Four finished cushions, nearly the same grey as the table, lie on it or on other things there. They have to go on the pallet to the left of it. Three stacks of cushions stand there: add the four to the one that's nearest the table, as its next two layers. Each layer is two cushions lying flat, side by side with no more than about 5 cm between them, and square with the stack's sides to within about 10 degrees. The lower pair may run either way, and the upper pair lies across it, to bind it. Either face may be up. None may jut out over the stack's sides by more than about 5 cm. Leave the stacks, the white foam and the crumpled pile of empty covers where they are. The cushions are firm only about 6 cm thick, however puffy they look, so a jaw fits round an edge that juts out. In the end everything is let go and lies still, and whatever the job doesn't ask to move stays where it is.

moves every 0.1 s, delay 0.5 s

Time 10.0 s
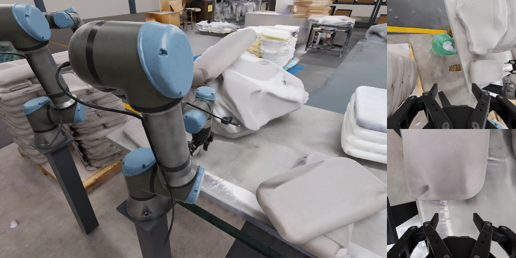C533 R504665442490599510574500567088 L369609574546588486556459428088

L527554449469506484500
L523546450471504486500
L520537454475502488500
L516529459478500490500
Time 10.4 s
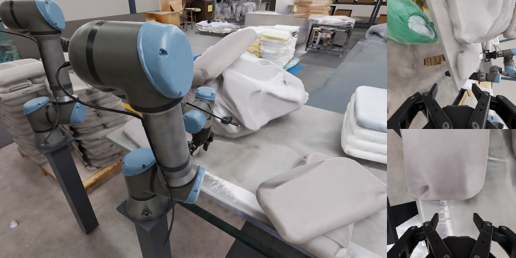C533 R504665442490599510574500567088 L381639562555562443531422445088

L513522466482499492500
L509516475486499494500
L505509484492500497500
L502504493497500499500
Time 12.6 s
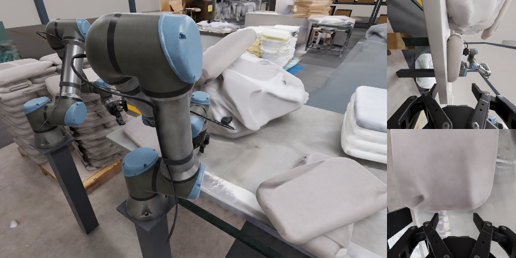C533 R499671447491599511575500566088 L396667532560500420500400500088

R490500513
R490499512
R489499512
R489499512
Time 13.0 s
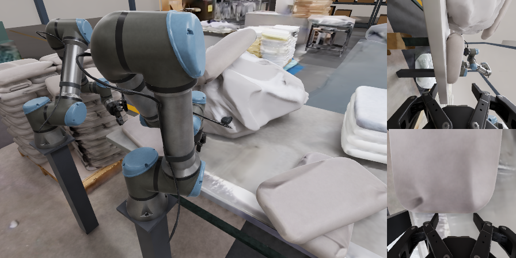C533 R495672451491599510575500566088 L396667532560500420500400500088

R489500513
R490500513
R489500512
R489499512
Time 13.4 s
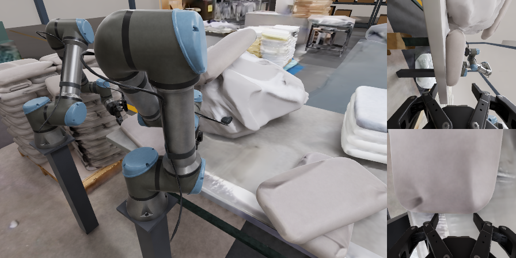C533 R492672454491599510575500566088 L396667532560500420500400500088

R489500512
R490500513
R490500512
R489499513
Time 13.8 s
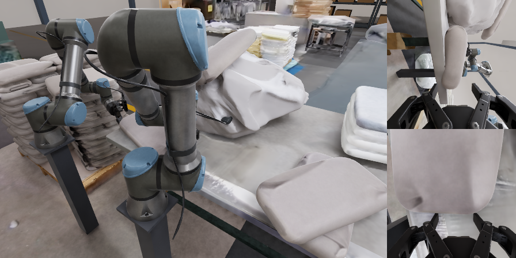C533 R488672458491599510575500566088 L396667532560500420500400500088

R489499512
R489500513
R489500512
R489500512
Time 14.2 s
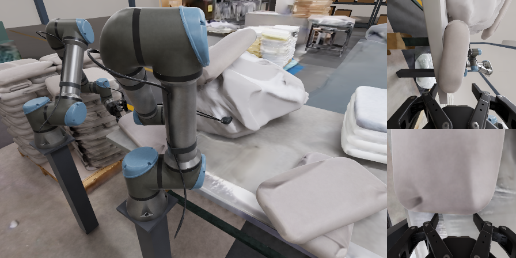C533 R484672462491599510575500566088 L396667532560500420500400500088

R489499512
R489500512
R489500513
R489500512
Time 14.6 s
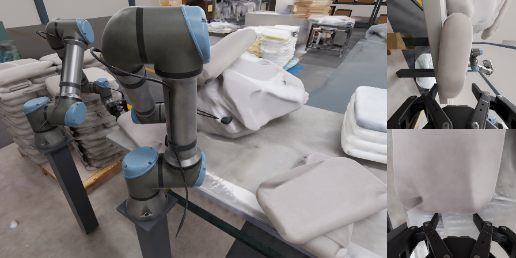C533 R480672466491599510575500566088 L396667532560500420500400500088

R489499513
R489500512
R489500512
R489500512
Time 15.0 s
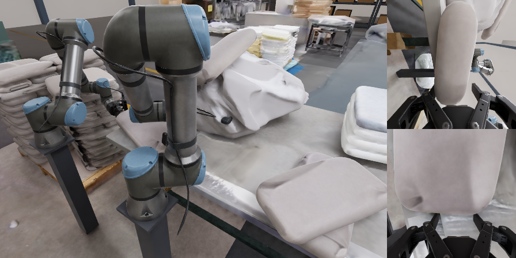C533 R476672470491599510575500566088 L396667532560500420500400500088

R490499512
R493500509
R495498506
R495495505
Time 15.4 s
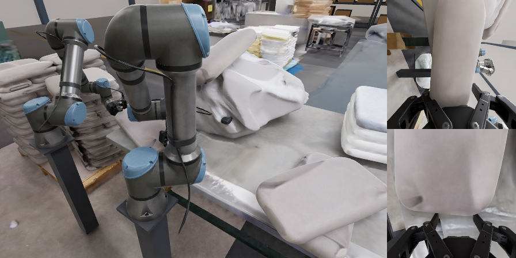C533 R473672473491599510575500566088 L396667532560500420500400500088

R497490504
R500486501
R502485499
R502484499
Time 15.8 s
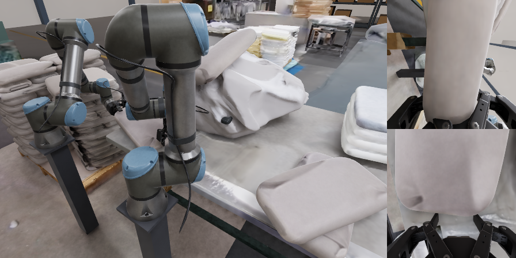C533 R470672477491599510575500566088 L396667532560500420500400500088

R502485500
R502484499
R501490500
R500495500
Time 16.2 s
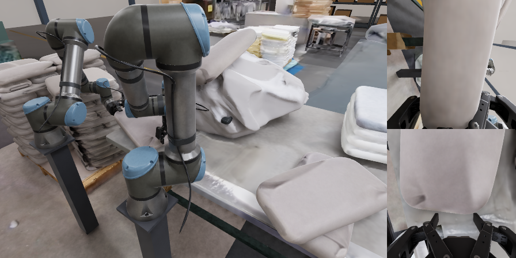C533 R469669477491599510575500567088 L396667532560500420500400500088

R500499501
hold
hold
L503500506500502500500
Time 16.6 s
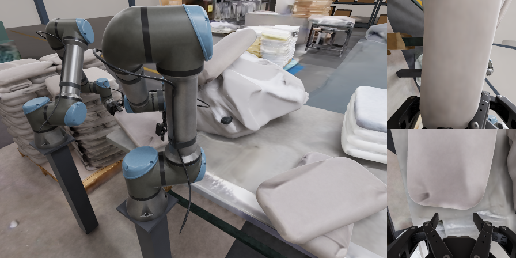C533 R470663476491599510575500567088 L396667532560500420500400500088

L510500517500507500500
L518499526500511500500
L518499523499511500500
L510500512499506500500
L503501503
hold
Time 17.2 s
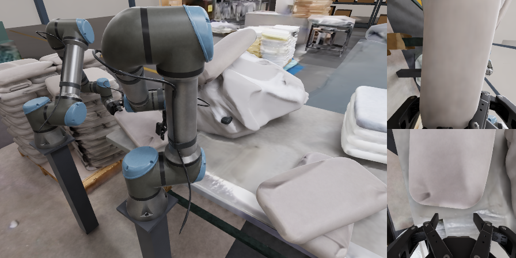C533 R470663476491599510575500567088 L396667533559500419500400500088

hold
hold
L500500500500500500460
L500500500500500500460
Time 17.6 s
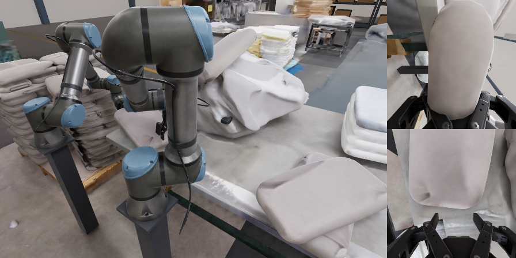C533 R470663476491599510575500567088 L401666540550500413500400500088

L500500500500500500460
L500500500500500500460
L500499500500500500460
L500499500500500500460
L500499500500500500460
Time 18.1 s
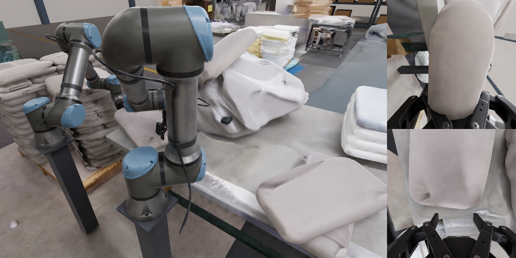C533 R470663477491599510575500567088 L401666540550500413500400500078

L500499500500500500460
L500495500
L500492500
L500488500
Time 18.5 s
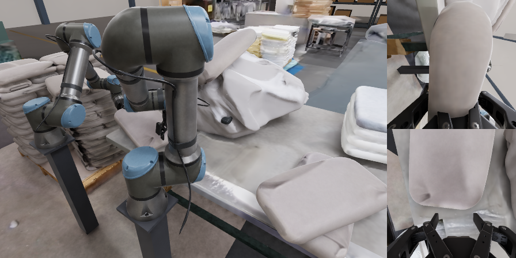C533 R470663477491599510575500567088 L401666540550500413500400500050

L500487500
L499486500
L499486500
L499486500
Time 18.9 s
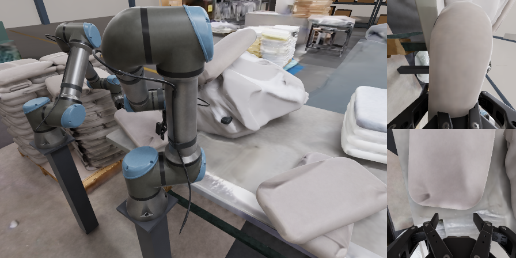C533 R470663477491599510575500567088 L401666539550500413500400500050

L500485500
L500485500
L500485500
L500491500
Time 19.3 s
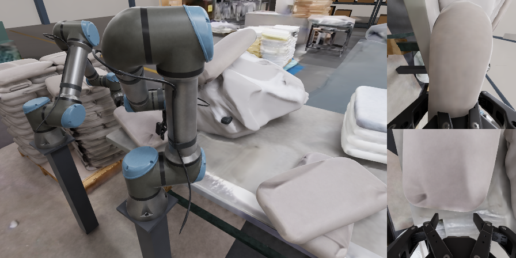C533 R470663477491599510575500567088 L401661539550500413500400500050

L500496501
hold
hold
L489492506500498500490
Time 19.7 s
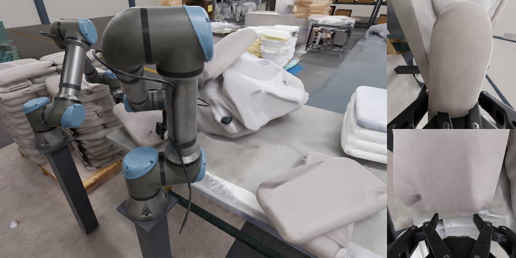C533 R470663477491599510575500567088 L401656539550500413500400500050

L462470518498494500490
L427442529495490500490
L402421529493488499490
L396416518493487498490
L409425505494488497490
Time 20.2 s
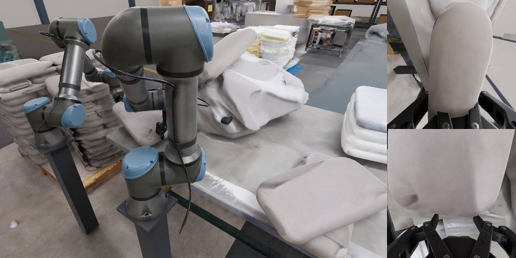C533 R470663477491599510575500567088 L401654539550500414500400500050

L439449498496491498490
L472476497498496499490
L493494499
hold
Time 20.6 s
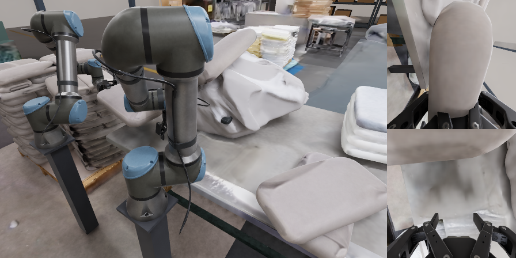C533 R470663477491599510575500567088 L375633548560494420499400507050

hold
hold
L498501509500497501490
L493505534501490503490
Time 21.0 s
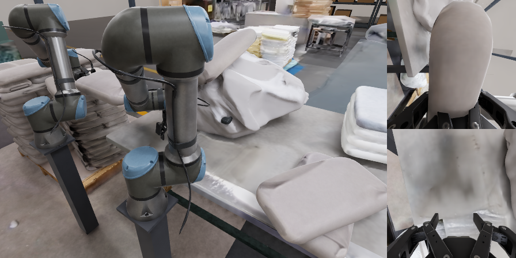C533 R470663477491599510575500567088 L355617548568489427496401511050

L483511571502478506490
L466516607503467509490
L442519633503458511490
L455513592502472507490
L435512598502468506490
L407512610502462506490
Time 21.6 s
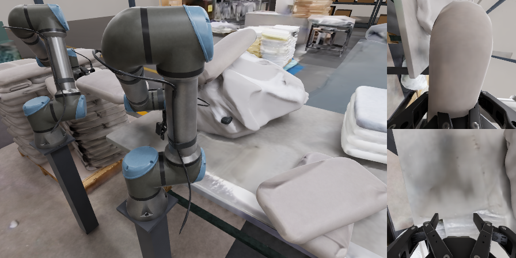C533 R470663477491599510575500567088 L354617555573491432498401510050

L413510598502466506490
L400507587502466504490
L378503583503464503490
L389503573503468503490
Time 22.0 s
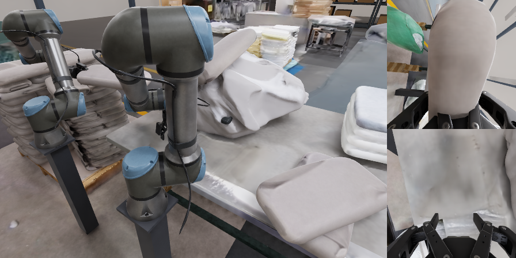C533 R470663477491599510575500567088 L337623594595502468505400507050

L392500554503472502490
L393498541503473501490
L404497536503476501490
L429497520502483501490
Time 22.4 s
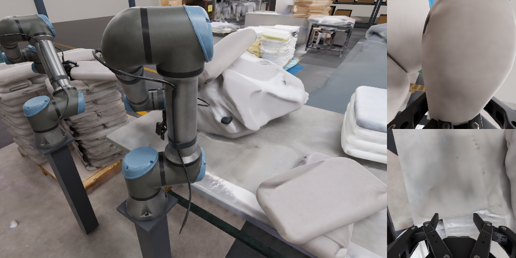C533 R470663477491599510575500567088 L296626634598509519508401508050

L454498511501489500490
L460498509501491500490
L490501502
hold
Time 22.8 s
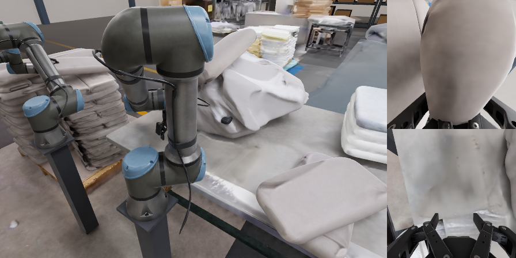C533 R470663477491599510575500567088 L262626650587510548507401507050

hold
hold
R503501499499502500500
R510503495497506498500
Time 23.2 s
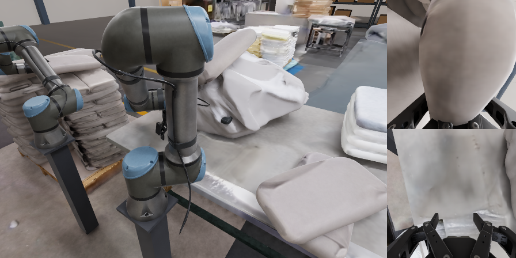C533 R470663477491599510575500567088 L246625654580509560507400507050

R521506488494513495500
R531508480491519492500
R540508474489524489500
R546506468488528486500
R550504463487531483500
R552501458488532482500
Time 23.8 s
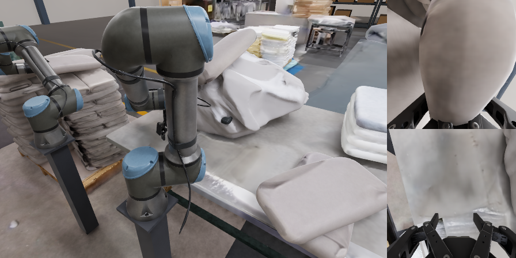C533 R473663475494600508579500561088 L246625654580509560507400506050

R551497456488531480500
R550494455489530479500
R546490457491528479500
R542488459492525480500
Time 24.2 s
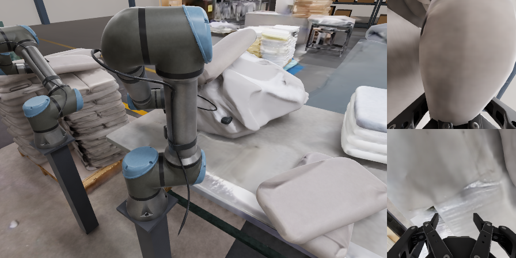C533 R487666465508599494593494537088 L246625654580509560507400506050

R535487463493521481500
R529487470495516483500
R521490477496512487500
R513493486498507492500
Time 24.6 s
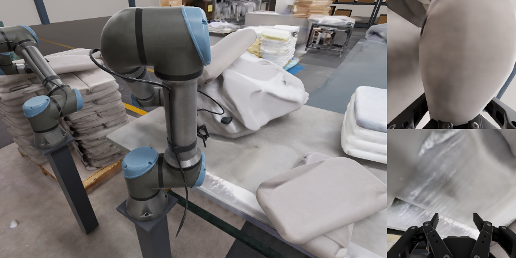C533 R505664450527593473596473501088 L246625654580509560507400506050

R506497494499503497500
R501500499
hold
hold
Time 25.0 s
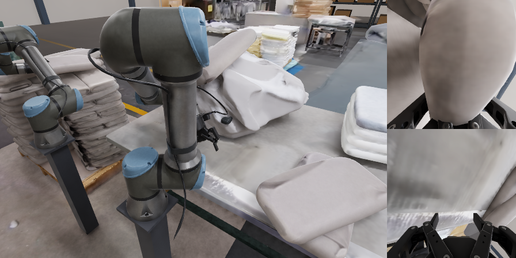C533 R518659436539581457584449480088 L246625654580509560507400506050

hold
R503500497499502499500
R511500490497505495500
R522499479494510489500
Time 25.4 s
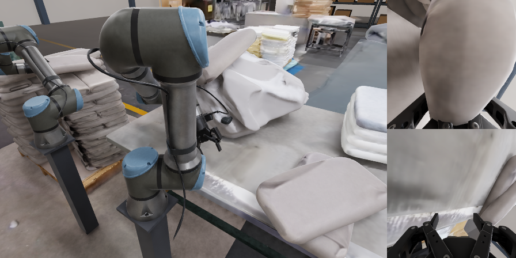C533 R520659435540580455582447478088 L246625654580509560507400506050

R533497469491513483500
R540495461489516479500
R545492456487516475500
R546490454486515473500
R546488454486513473500
R543488455486510474500
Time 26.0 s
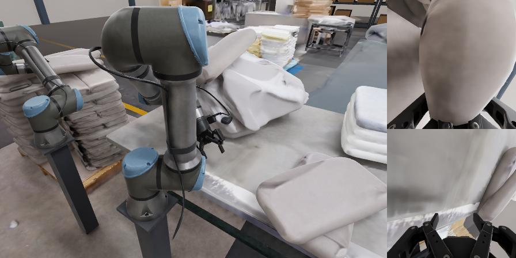C533 R525659430543574449575439475088 L246625654580509560507400506050

R540489458487507475500
R536491464488504478500
R532494470490502482500
R526496476492500486500
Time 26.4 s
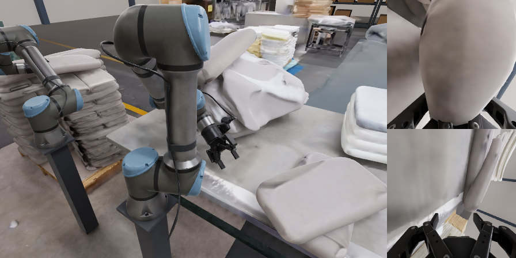C533 R541656414551549430547415475088 L246625654580509560507400506050

R520499482494500490500
R512500489497499494500
R505500495499500497500
hold
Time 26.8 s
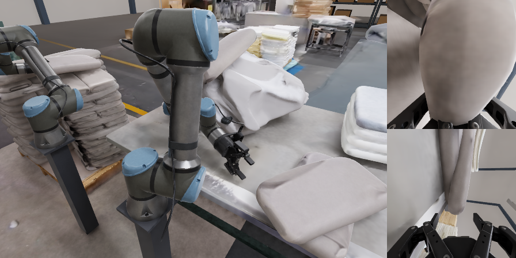C533 R555652399555521419517403486088 L246625654580509560507400506050

hold
hold
hold
R511502487
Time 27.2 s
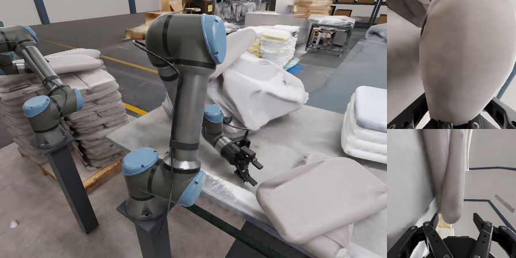C533 R562651393557509419505400492088 L246625654580509560507400506050

R528505462
R534505451
R521503466
R506501490
hold
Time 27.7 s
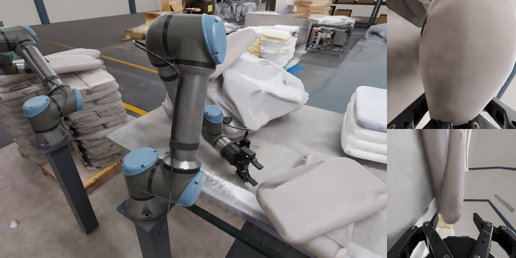C533 R562651393557509419505400492088 L246625654580509560507400506050

hold
hold
L499500501499502501490
L498500502498506501490
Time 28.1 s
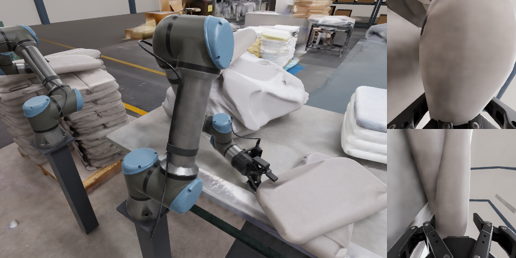C533 R571652380557509418505400492088 L246625654580509560507400506050

L497501504497511502490
L497502503496514502490
L498503502496514502490
L500502500496511501490
L501501500498505501490
hold
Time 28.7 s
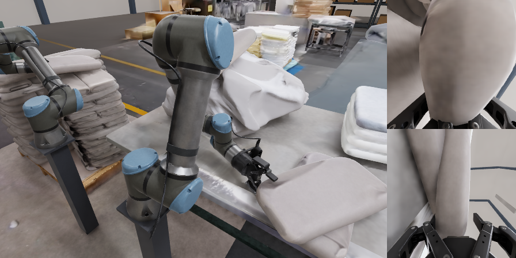C533 R571652380557509419505400492088 L245625654582511556508401508050

hold
L500497500
L500497500
L500498500
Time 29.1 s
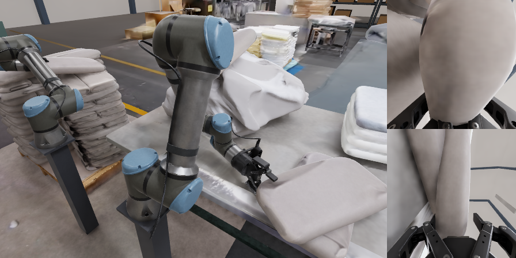C533 R571652380557509419505400492088 L244626655589515542511401511050

hold
R500499500500500500460 L500500500500500500537
R500499500500500500460 L500500500500500500537
R500499500499500500460 L500501500500500500537
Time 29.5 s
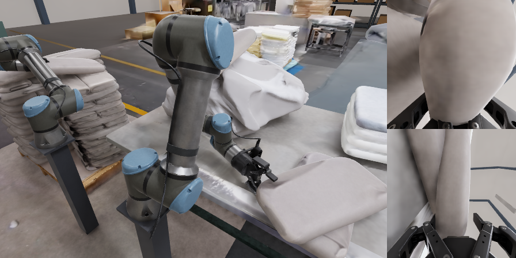C533 R571652380557509419505400492088 L245627655590515542511401511050

R500499500500500500460 L500501500500500501530
R500499500500500500460 L500501500500500501517
R501499500500500500460 L500501500
R500499500499500500460 L502505501498501504500
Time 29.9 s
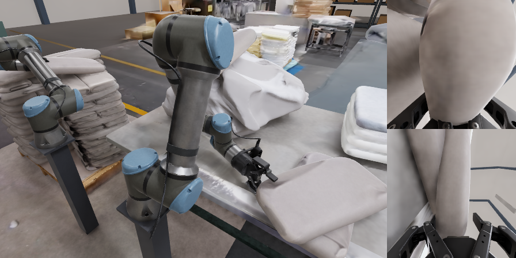C533 R571652380557509419505400493077 L245626655589515542512401511054

R500499500500500500460 L503510502496501507500
R500496500499500500490 L506514502494500511500
R500493500 L506514503494500512500
R500488500498500499490 L506514503494500513500
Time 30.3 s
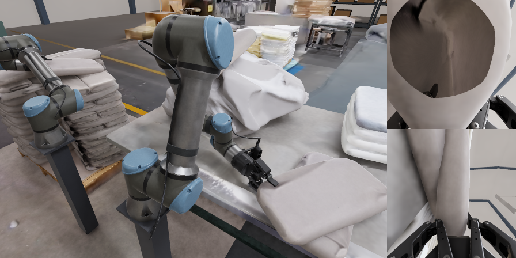C533 R571652380557509418505400493051 L244626655589516542512401511087

R500486500498500498490 L505514503495501512500
R501484501498500498490 L506514502495500512500
R501485501498500498490 L506514502495500512500
R501485501498500498490 L502510500495500510500
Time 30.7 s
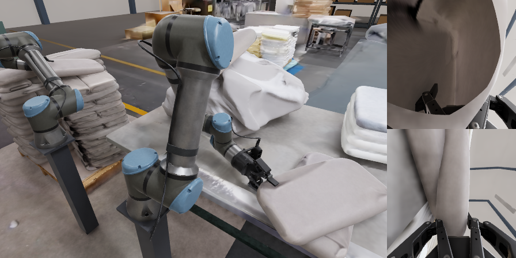C533 R571651380557508418505400494051 L245630656588526540521404516087

R500485500497500498490 L497507499497500507500
R501484500497500498490 L491503496499500503500
R501484500497500498490 L489501495
R501490501 L486500493
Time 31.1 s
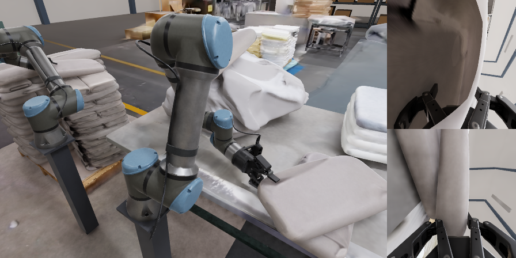C533 R571647380557505418503400496051 L247635656582542538536409522087

R500496500 L486502494
L485502494
L485502494
L487499495
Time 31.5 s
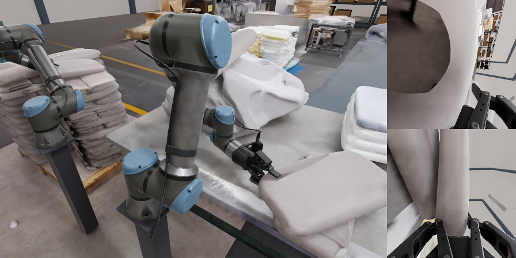C533 R571641380557501418501400500051 L246637656579550536543413525087

L489497495
L492492497
L493491497
L496493499
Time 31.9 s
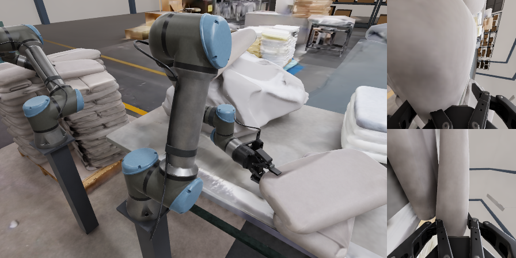C533 R571640380557499418500400501051 L241637654579550536543413525087

L496494499
L496492499
L496491499
L496492498
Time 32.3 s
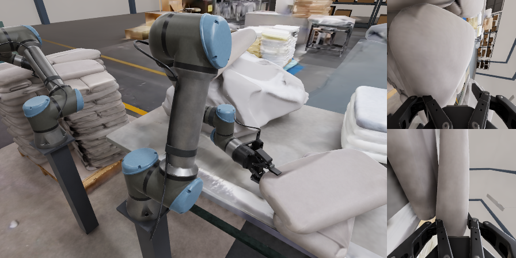C533 R571640380557499418500400501051 L238634652579549536543413525087

L496492499
L496492499
L497493499
L497494499
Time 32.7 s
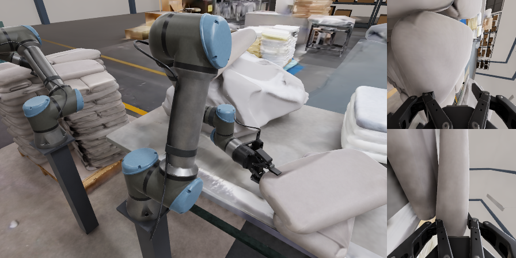C533 R571640380557499418500400501051 L237632652579549536543413525087

L497494499
L497494499
L497495499
L497495499
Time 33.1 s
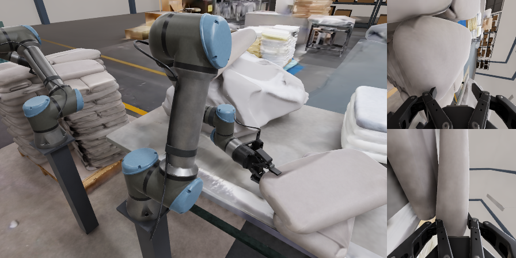C533 R571640380557499418500400501051 L236630651579549536543413525087

L498495500
L498497500
L498497500
L498497499
